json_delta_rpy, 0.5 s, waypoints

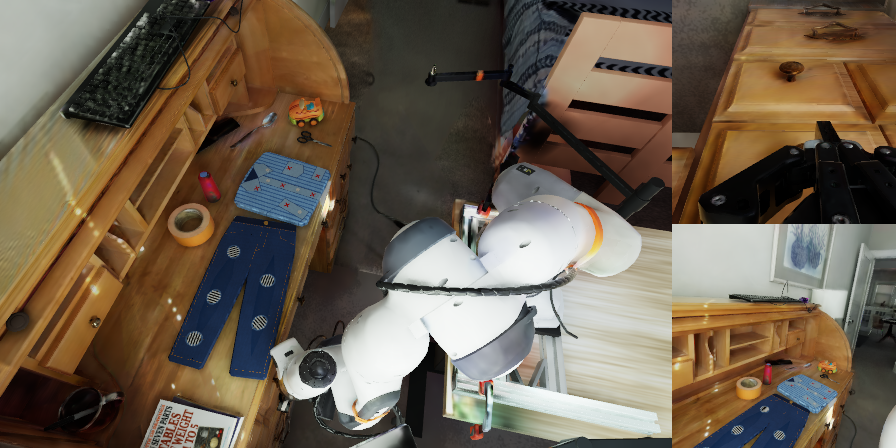R 484 307 22, 31 0 -95, 3 100 0, 0. Camera 315 458 1109, 11 -52 -85, -98 -20 0

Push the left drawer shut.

{"arm": {"position": {"x": -29.2, "y": -27.3, "z": 43.7}, "rotation": {"roll": 2.0, "pitch": 0.2, "yaw": 0.5}}}
